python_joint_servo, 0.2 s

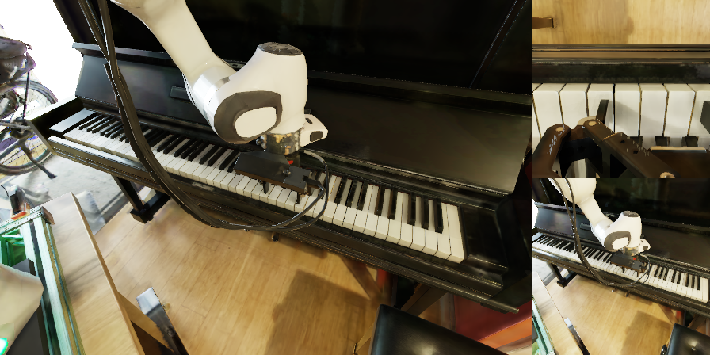R joints -13 34 1 -123 0 158 -36, 545 -117 5, 0 0 -100, -41 91 0, 84. Camera 268 -412 476, 43 56 -71, 75 -65 -5
arm.servo_j([-0.225, 0.586, 0.019, -2.151, 0.002, 2.757, -0.636])
arm.gripper.move(0.084)

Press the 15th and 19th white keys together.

arm.servo_j([-0.219, 0.609, 0.015, -2.139, -0.001, 2.769, -0.630])
